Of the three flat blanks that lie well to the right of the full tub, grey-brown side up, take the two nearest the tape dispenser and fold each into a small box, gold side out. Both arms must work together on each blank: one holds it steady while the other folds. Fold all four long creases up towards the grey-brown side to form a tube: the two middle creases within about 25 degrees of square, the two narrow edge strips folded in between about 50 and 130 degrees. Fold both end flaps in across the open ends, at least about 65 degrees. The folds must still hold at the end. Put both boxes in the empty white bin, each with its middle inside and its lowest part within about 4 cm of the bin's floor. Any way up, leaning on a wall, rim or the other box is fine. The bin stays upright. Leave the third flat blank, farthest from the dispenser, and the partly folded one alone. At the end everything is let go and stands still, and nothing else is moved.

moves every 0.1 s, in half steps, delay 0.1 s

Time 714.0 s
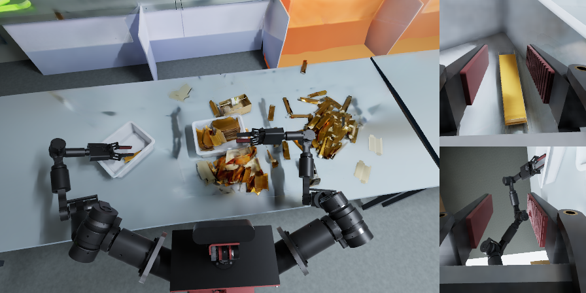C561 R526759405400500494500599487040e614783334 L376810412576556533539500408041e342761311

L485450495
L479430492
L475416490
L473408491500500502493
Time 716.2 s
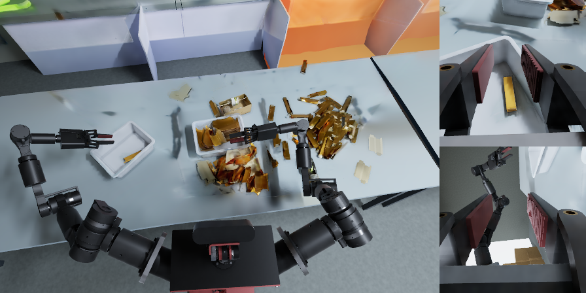C561 R514755400404516477516599504040e615772349 L364770407576556532539500408030e331745312

R457490478525476474500e502434571
R466494484530478471500e506422572
R479500492532478467500e510412573
R495504505533480463500e510398571
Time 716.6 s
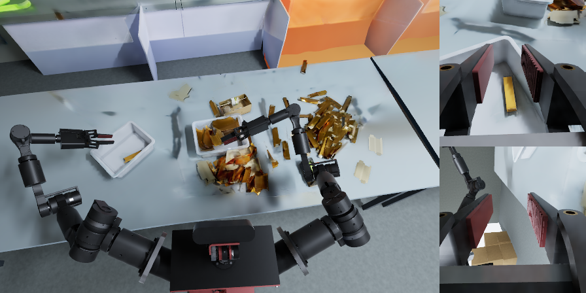C561 R507755397413538468532592525040e616758362 L364770407576556532539500408030e331745312

R512504522536484460500e515388568
R532502540538490458500e520378558
R554494560540494456500e526368549
R582486579541498452500e532360540
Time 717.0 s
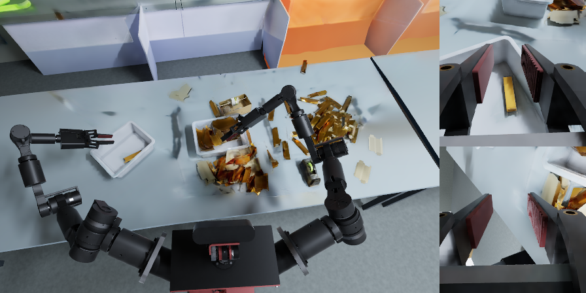C561 R516756406436574478556564553040e620730375 L364770407576556532539500408030e331745312

R607470598541506452500e538354525
R631452612540512454500e547354510
R657432621540518456500e556356494
R684412620538526458500e563360478
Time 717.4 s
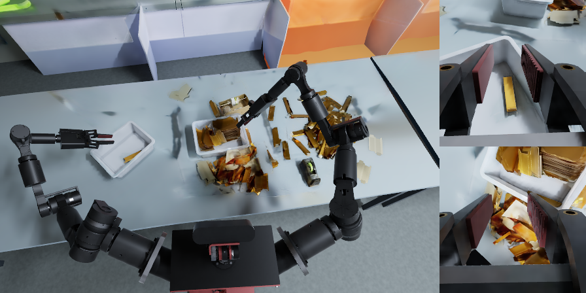C561 R544746429464593508577525559040e630702376 L364770407576556532539500408030e331745312

R711394614537532460500e572366462
R732380600534536465500e578380447
R753374577530540471500e585394434
R768376549525544474500e589410422
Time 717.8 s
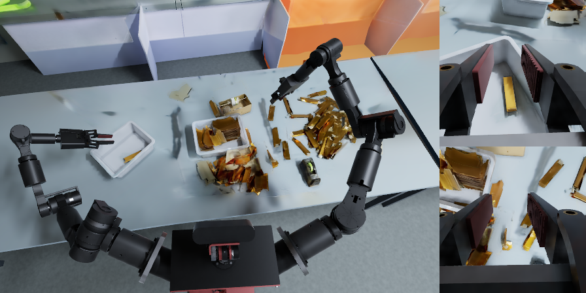C561 R586725447490594533591495542040e644681367 L364770407576556532539500408030e331745312

R779386520520548479500e590430414
R782404492517550487500e595454407
R780430464511550494500e596476405
R770460440507548497500e594498405
